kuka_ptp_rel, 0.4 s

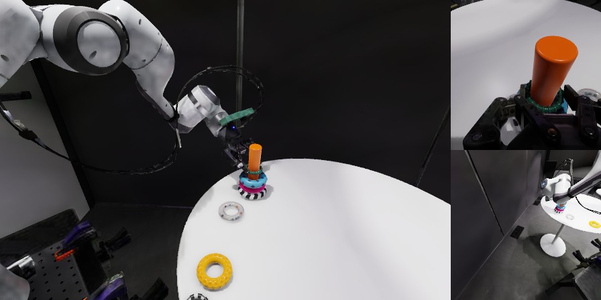R joints 6 52 5 -81 -61 105 -47, 696 -85 113, 0 -83 -56, -100 -1 0, 62. Camera 186 -487 528, 60 64 -48, 72 -69 -1

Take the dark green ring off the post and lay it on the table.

PTP_REL {A1 -0.48, A2 -4.79, A3 0.66, A4 -1.97, A5 0.60, A6 -1.68, A7 -2.31}
GRIP(21.9)
